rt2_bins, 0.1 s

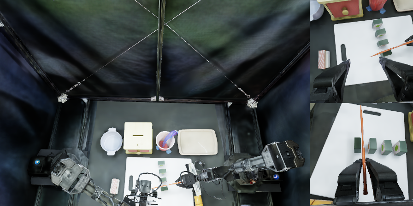R -67 -112 79, -15 77 -62, 97 22 5, 5. L -111 48 164, 59 -4 -81, -6 -100 0, 61. Camera -185 16 1254, 43 0 -90, 3 -100 1

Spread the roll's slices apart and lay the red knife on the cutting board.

0 126 126 128 128 125 131 255 128 133 130 127 128 124 1
